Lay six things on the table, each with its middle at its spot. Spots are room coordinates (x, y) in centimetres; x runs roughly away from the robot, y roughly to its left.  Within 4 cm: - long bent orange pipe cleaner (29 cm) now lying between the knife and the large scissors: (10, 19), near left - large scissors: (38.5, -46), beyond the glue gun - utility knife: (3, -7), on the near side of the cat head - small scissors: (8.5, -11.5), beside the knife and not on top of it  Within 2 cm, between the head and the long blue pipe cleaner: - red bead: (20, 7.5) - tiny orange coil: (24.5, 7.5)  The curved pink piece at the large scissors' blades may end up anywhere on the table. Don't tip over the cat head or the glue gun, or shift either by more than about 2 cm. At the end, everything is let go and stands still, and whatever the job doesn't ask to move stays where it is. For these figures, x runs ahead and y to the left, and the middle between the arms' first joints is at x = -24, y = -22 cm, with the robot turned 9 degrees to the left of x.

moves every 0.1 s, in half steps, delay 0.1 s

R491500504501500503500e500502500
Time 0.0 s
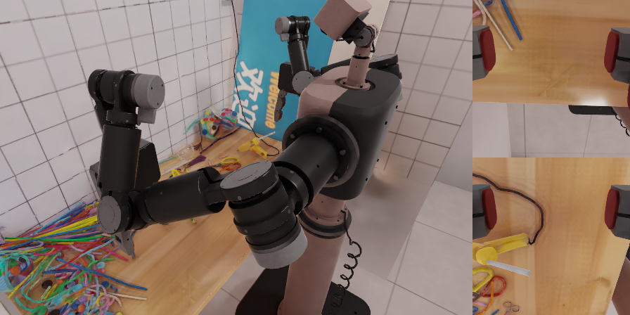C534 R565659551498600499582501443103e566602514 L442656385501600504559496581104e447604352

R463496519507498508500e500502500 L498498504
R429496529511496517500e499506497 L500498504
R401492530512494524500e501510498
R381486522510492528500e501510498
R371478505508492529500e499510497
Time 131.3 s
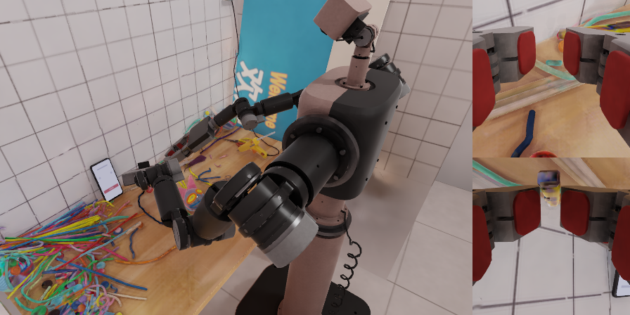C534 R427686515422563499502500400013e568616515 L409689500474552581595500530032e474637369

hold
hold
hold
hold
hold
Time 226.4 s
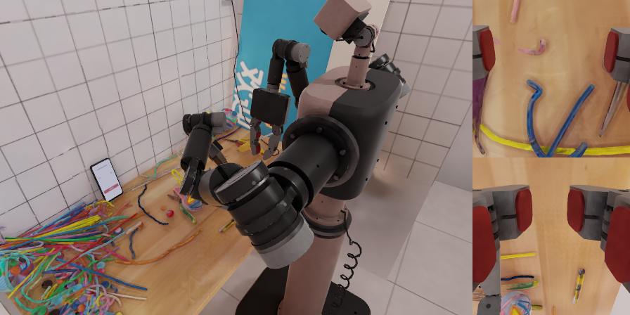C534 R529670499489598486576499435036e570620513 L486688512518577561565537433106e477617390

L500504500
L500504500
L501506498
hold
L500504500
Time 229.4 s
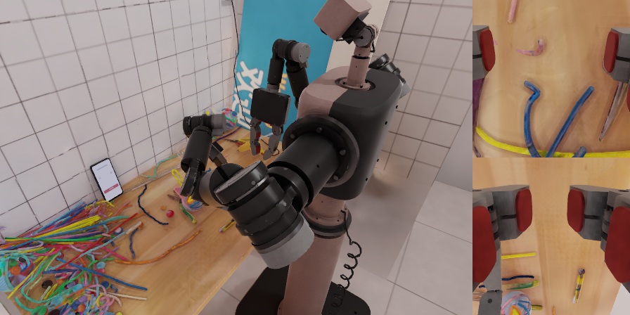C534 R529670499489598486576499435037e570620513 L486689512519577561565537433106e477618390

hold
hold
hold
hold
hold
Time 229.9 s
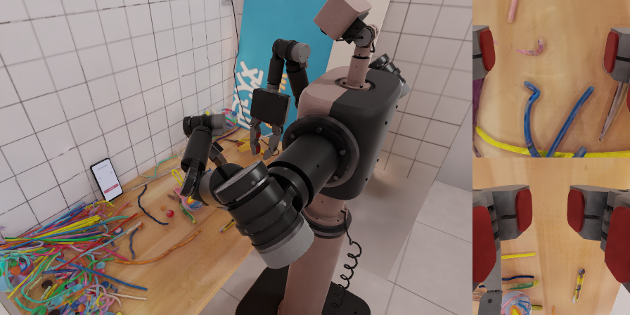C534 R529670499489598486576499435036e570620513 L486689512519577561565537433106e477618390

hold
hold
L507502490
L515502481
L517502480
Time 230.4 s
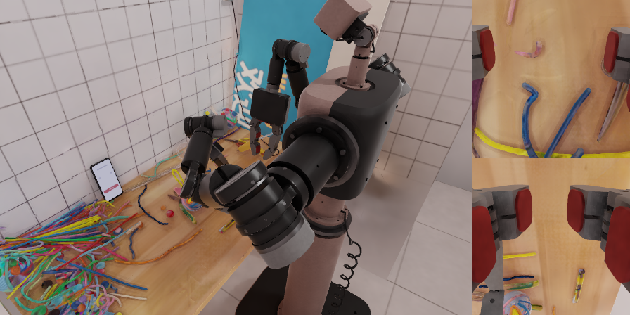C534 R529670499489598486576499435037e570620513 L488689511519577561565537433106e477620389

L513500489
L511500488
L515500481
L518500478
L512500486
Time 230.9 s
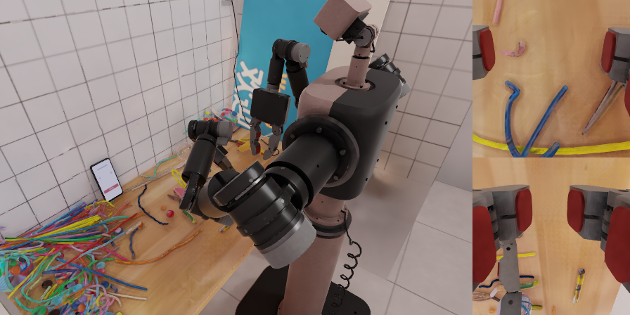C534 R529670499489598486576499435037e570620513 L492689506519577561565537433105e477625385

L512500486
L515502481e517528489
L518500478e522532489
L512498486
L512500486
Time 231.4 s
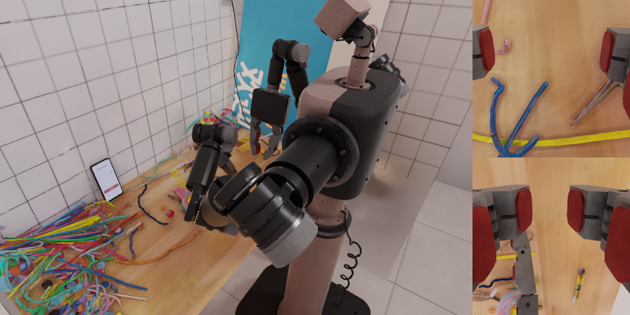C534 R529670499489598486576499435037e570620513 L495689501519577561565538434105e479631382

L515500481
L515500479
L510500485e519520494
L513500484e523520494
L516500481
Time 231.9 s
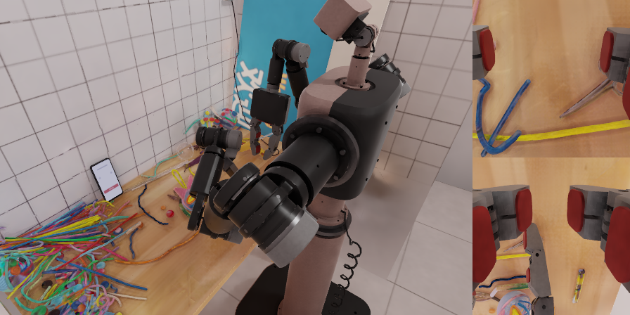C534 R529670499489598486576499435037e570620513 L498689497519577561565538434105e481636379

L515500479
L510500485
L512500486
L515500479e527520491
L516500477e531524491
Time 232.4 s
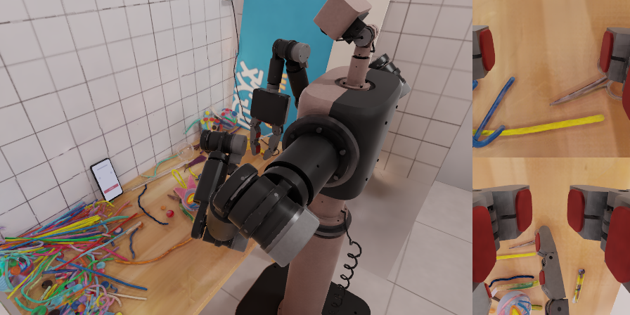C534 R529670499489598486576499435036e570620513 L502689491519577561564538433105e484640376

L514500487
L512500486
L513500480
L516500477
L513500484e525514495
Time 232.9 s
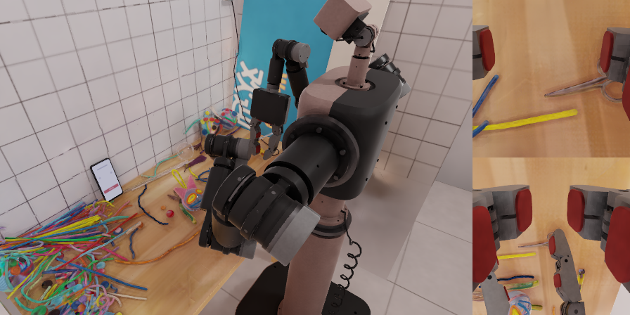C534 R529670499489598486576499435037e570620513 L506689486519577561565538433105e489644373

L508500484e529514497
L511498479
L510500476
L506502483
L500500482
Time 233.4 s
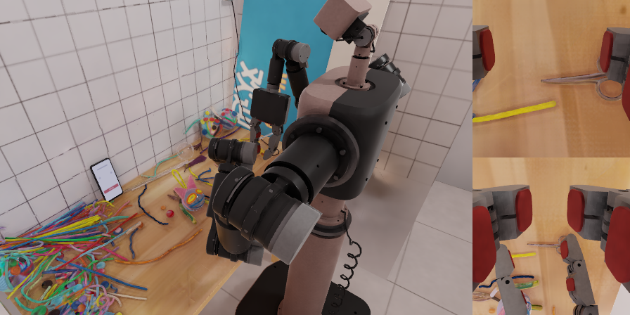C534 R529670499489598486576499435036e570620513 L508689481519577561565537433105e493648370

L495500475e519512490
L491500473e524514488
L497500485
L491500486
L485500481
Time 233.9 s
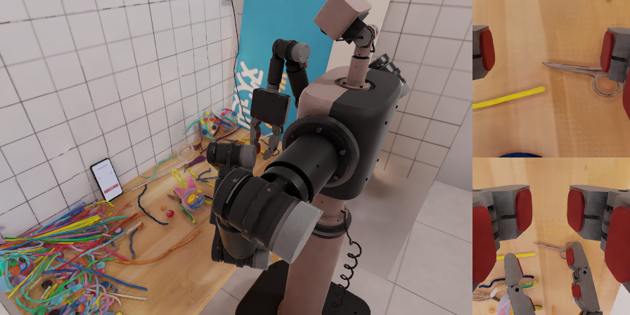C534 R529670499489598486576499435037e570620513 L507689476519577561565537433106e496650368

L481500479
L487500486e511504497
L486500488e514504498
L483500485
L479500480
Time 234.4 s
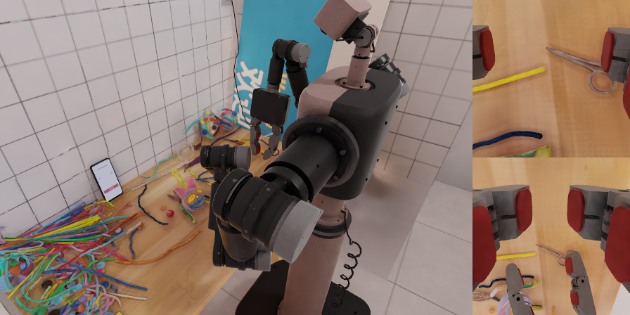C534 R529670499489598486576499435038e570620513 L503689471519577561565537434106e496651366

L487500486
L486500488
L481500484
L478500482e503502495
L484502487e507502499
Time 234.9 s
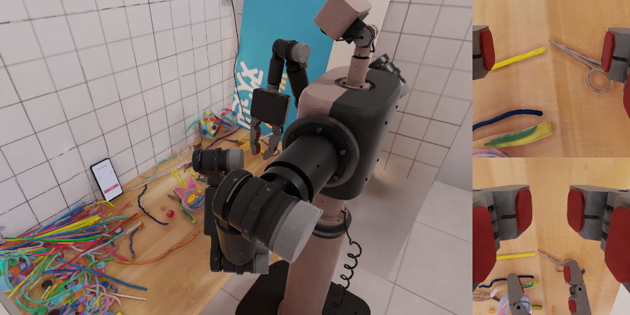C534 R529670499489598486576499435037e570620513 L498689467519577561565537433106e494652363

L485500490
L481500485
L477500484
L484500487
L484500487
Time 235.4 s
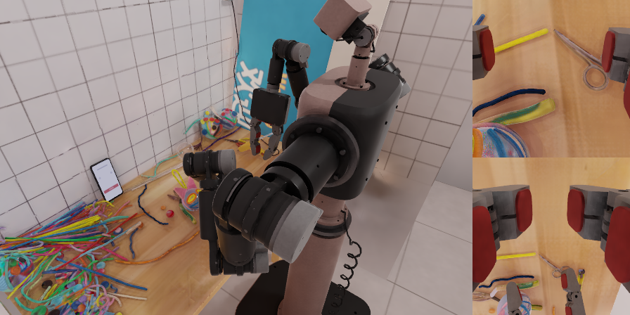C534 R529670499489598486576499435037e570620513 L494690463520576562565537434106e494652361

L479498485
L475498483
L485500490
L496464498
L500430500e486474549
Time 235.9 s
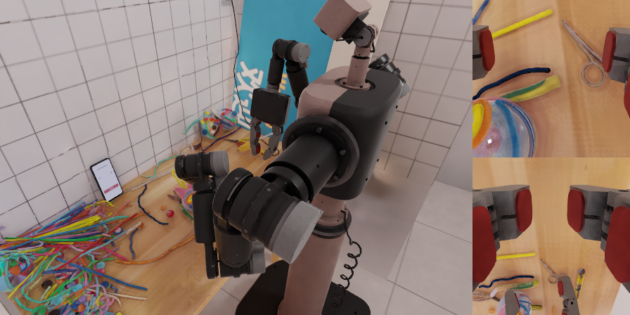C534 R529670499489598486576499435038e570620513 L489689459519577561565537433106e491651360

L499428502e487472552
L500436504
L498466504
L499490502
hold
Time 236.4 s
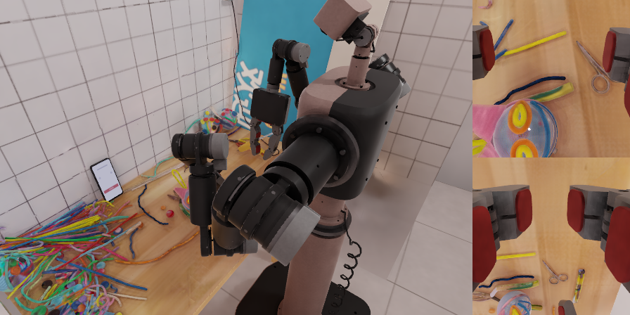C534 R529670499489598486576499435037e570620513 L489674460518577561564538433106e487645370

hold
hold
hold
hold
hold
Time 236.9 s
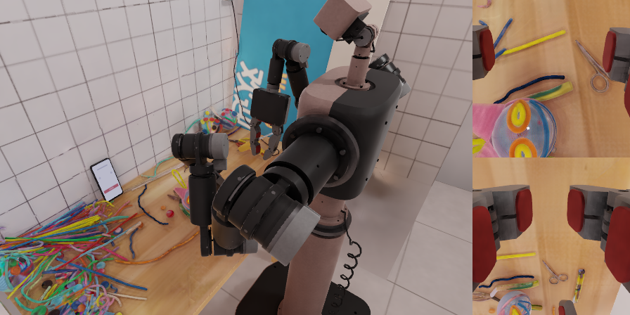C534 R529670499489598486576499435037e570620513 L489674460518577561565537433106e487645370

hold
hold
hold
hold
hold
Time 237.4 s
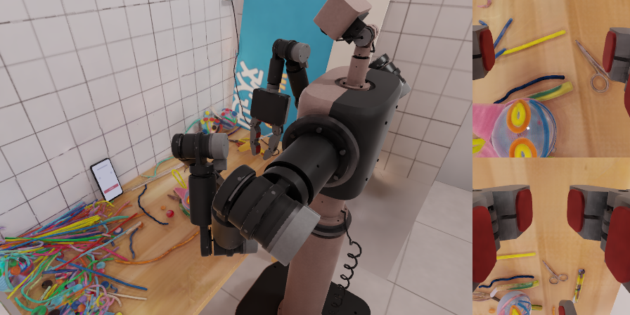C534 R529670499489598486576499435037e570620513 L489674460518577561565537433106e487645370

hold
hold
hold
hold
hold
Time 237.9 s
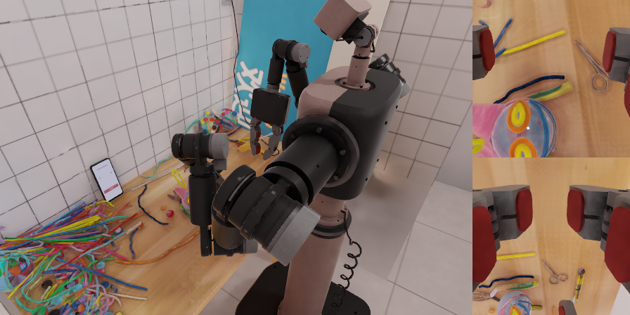C534 R529670499489598486576499435037e570620513 L489675460518577561565537433106e487645370

hold
hold
hold
hold
hold
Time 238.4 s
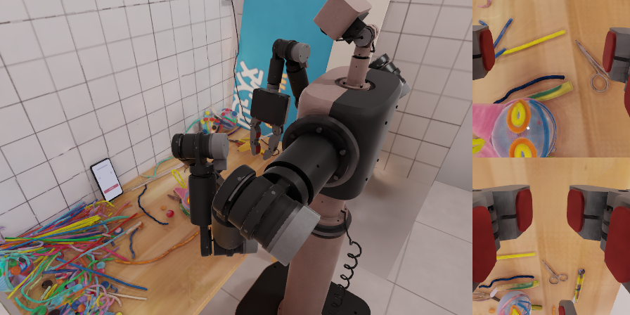C534 R529670499489598486576499435037e570620513 L489675460518577561565537433106e487645370

hold
hold
hold
hold
hold
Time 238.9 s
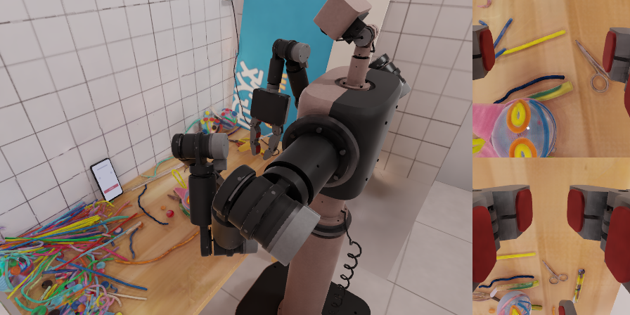C534 R529670499489598486576499435037e570620513 L489675460518577561565537433106e487645370

hold
hold
hold
hold
hold
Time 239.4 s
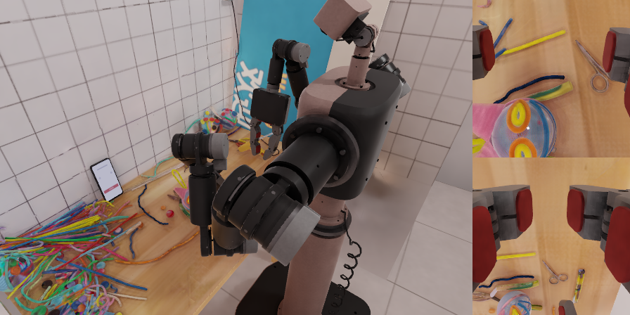C534 R529670499489598486576499435037e570620513 L489675460518577561565537433106e487645370

hold
hold
hold
hold
hold
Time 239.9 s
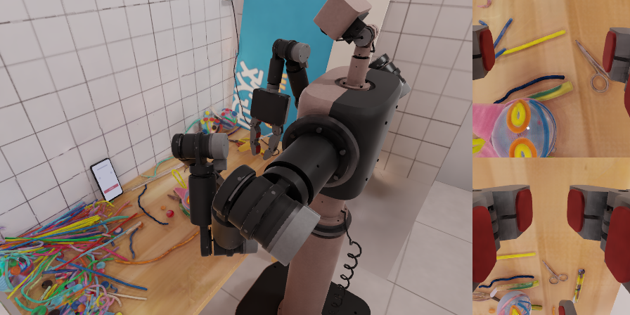C534 R529670499489598486576499435037e570620513 L489675460518577561565537433106e487645370

hold
hold
hold
hold
hold
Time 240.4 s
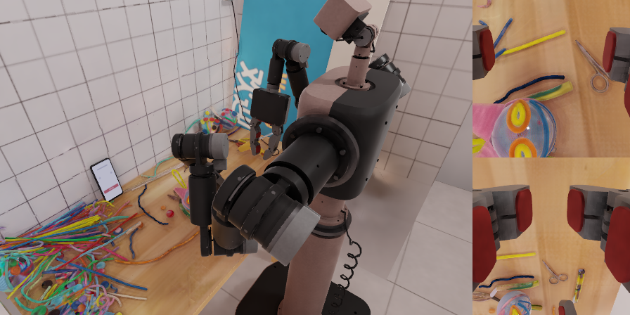C534 R529670499489598486576499435037e570620513 L489675460518577561565537433106e487645370

hold
hold
hold
hold
hold
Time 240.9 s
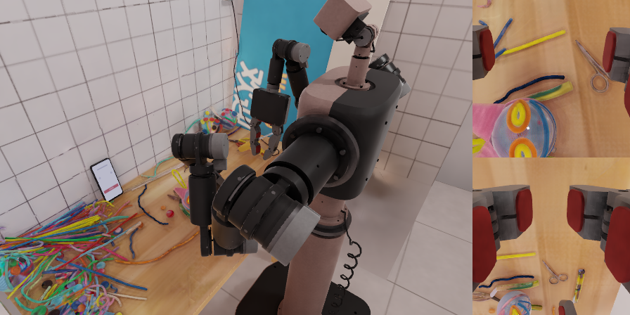C534 R529670499489598486576499435037e570620513 L489675460518577561565537433106e487645370

hold
hold
hold
hold
hold
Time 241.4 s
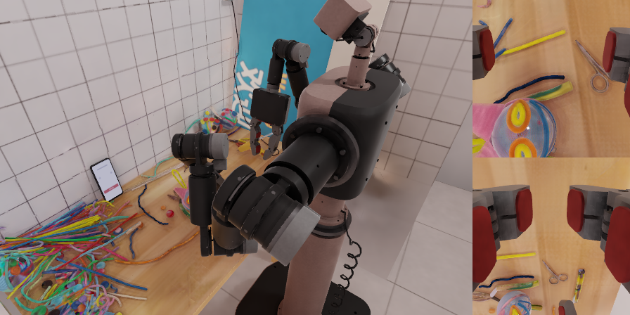C534 R529670499489598486576499435037e570620513 L489675460518577561565537433106e487645370

hold
hold
hold
hold
hold
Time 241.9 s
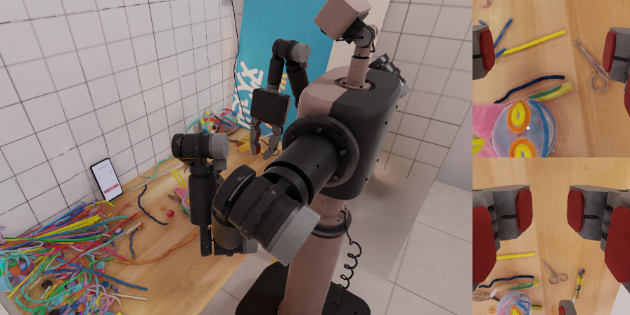C534 R529670499489598486576499435037e570620513 L489675460518577561565537433106e487645370

hold
hold
hold
hold
hold
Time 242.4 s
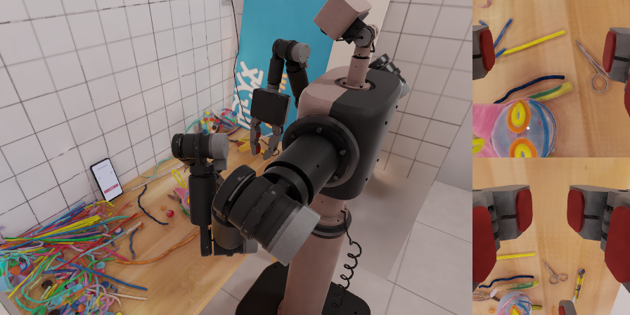C534 R529670499489598486576499435037e570620513 L489675460518577561565537433106e487645370

hold
hold
hold
hold
hold
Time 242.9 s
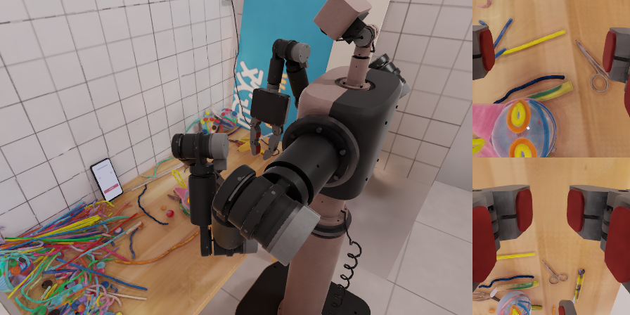C534 R529670499489598486576499435037e570620513 L489675460518577561565537433106e487645370

hold
hold
hold
hold
hold
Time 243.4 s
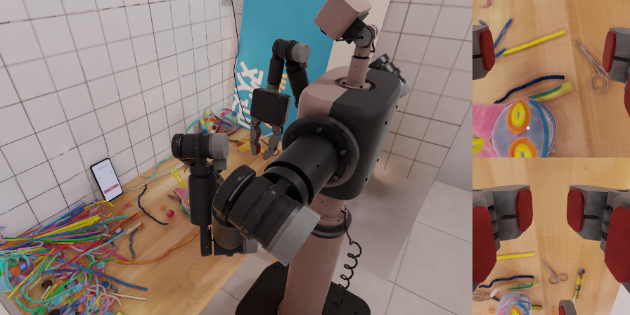C534 R529670499489598486576499435037e570620513 L489675460518577561565537433106e487645370

hold
hold
hold
hold
hold
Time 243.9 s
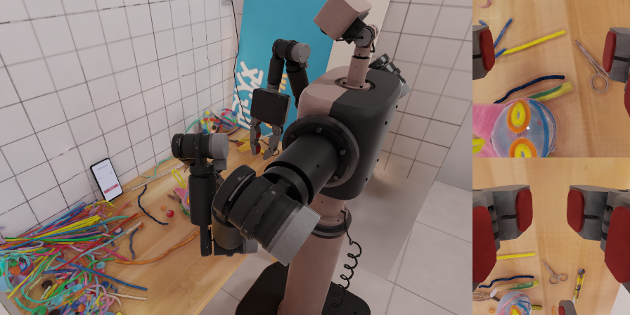C534 R529670499489598486576499435037e570620513 L489675460518577561565537433106e487645370

hold
hold
hold
hold
hold
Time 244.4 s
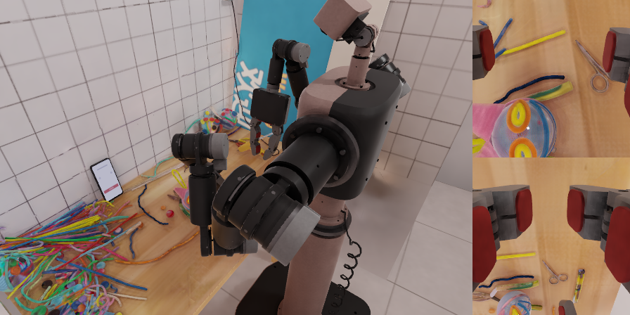C534 R529670499489598486576499435036e570620513 L489675460518577561565537433106e487645370

hold
hold
hold
hold
hold
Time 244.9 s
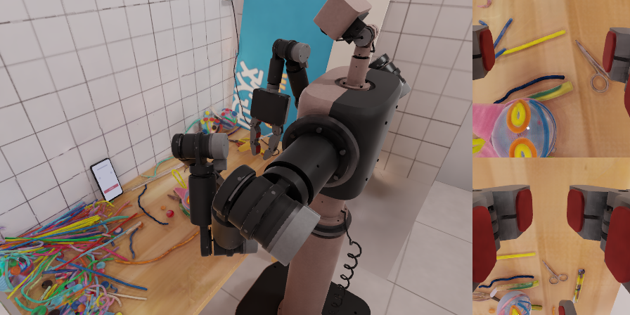C534 R529670499489598486576499435037e570620513 L489675460518577561565537433106e487645370

hold
hold
hold
hold
hold
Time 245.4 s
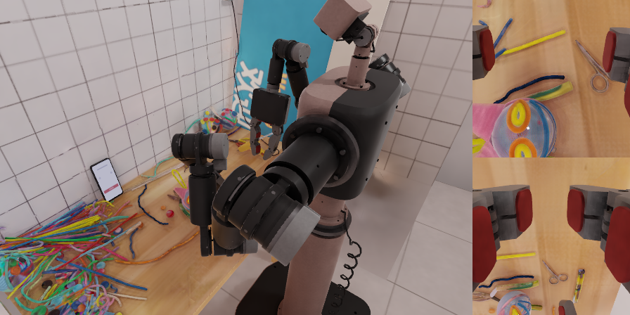C534 R529670499489598486576499435037e570620513 L489675460518577561565537433106e487645370

hold
hold
hold
hold
hold
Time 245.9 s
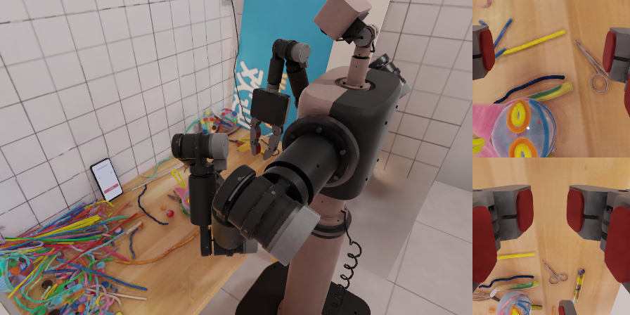C534 R529670499489598486576499435037e570620513 L489675460518577561565537433106e487645370

done
